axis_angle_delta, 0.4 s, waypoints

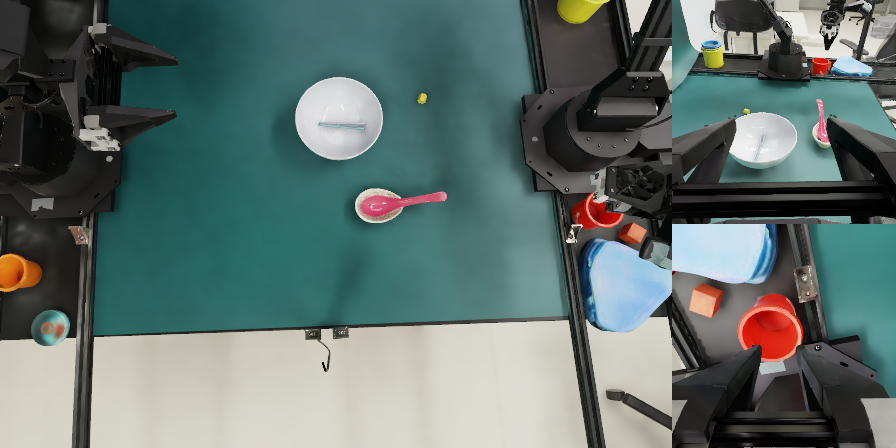R -151 -457 122, -6 -1 -100, 25 97 -2, 25. L 2 187 273, 1 -100 -7, -100 -2 6, 68. Camera -276 -12 764, 19 -1 -98, -5 -100 0

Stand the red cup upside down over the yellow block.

right position: 1.6 -4.9 -0.8; rotation: 0.05 -0.14 0.99 18.4; gripper: 2.6
left position: 0.0 0.0 0.0; rotation: -0.76 -0.65 -0.12 0.1
